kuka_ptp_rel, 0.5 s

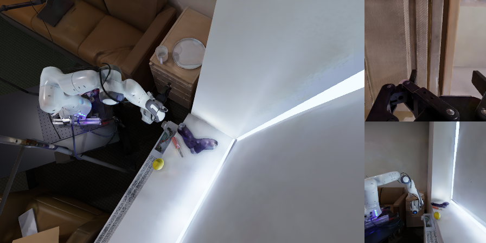R joints -14 71 -6 -100 125 92 -81, 650 4 -41, 76 65 -2, 2 2 100, 89. Camera 535 -617 1452, 7 21 -98, 95 -32 0

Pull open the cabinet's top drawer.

PTP_REL {A1 0.84, A2 1.79, A3 1.07, A4 3.12, A5 1.18, A6 1.80, A7 0.39}
